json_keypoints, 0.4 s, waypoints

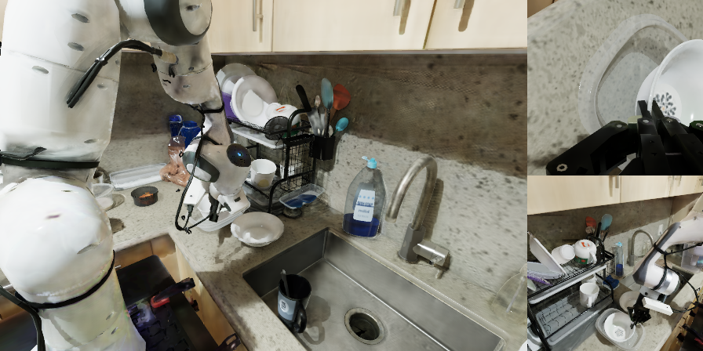R 407 270 58, 6 56 -83, 66 60 45, 5. Camera 8 -404 562, 63 66 -41, 73 -69 2
{"arm": {"points": [399.8, 202.6, 157.0, 398.6, 262.1, 52.1, 415.3, 277.3, 63.6]}}

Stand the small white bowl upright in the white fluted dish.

{"arm": {"points": [401.7, 194.1, 204.9, 401.7, 255.3, 101.2, 414.8, 267.4, 110.3]}}
